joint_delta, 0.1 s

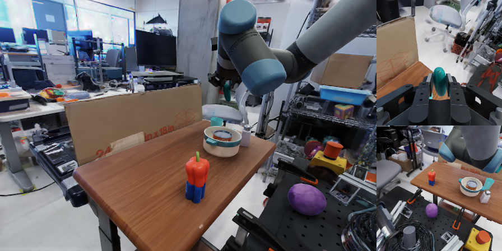R joints -194 -57 105 -179 -125 16, 680 -180 201, 38 -69 -61, -75 -62 23, 21. Camera 354 406 300, 59 -71 -37, -75 -66 8

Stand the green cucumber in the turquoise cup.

R507578488368479583479
